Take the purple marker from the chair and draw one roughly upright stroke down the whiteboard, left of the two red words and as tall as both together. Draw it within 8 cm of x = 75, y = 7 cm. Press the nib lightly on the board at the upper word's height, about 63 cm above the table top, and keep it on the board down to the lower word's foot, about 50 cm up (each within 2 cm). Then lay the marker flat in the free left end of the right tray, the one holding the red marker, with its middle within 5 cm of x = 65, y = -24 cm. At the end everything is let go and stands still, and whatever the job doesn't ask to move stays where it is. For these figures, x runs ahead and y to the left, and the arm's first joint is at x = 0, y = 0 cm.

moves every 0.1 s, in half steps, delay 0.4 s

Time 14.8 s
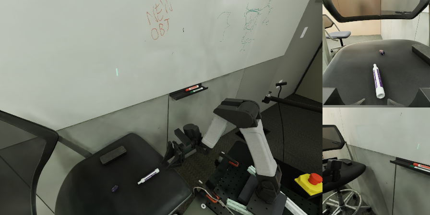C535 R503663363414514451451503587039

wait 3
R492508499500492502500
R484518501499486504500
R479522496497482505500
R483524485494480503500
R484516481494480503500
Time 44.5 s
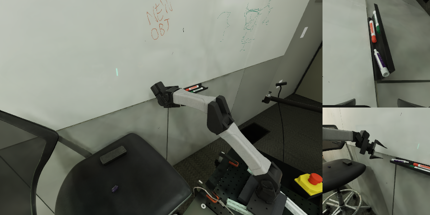C535 R512626465541533585511591459074

done
